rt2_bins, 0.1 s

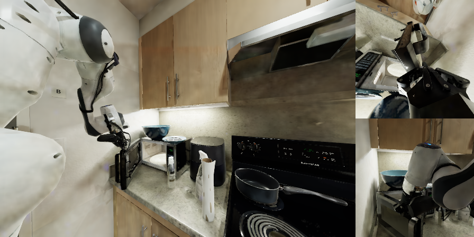R 544 367 255, 41 10 -91, -22 98 1, 0. Camera 10 -298 483, 92 38 0, 38 -92 -2

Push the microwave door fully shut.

0 131 122 128 128 126 127 255
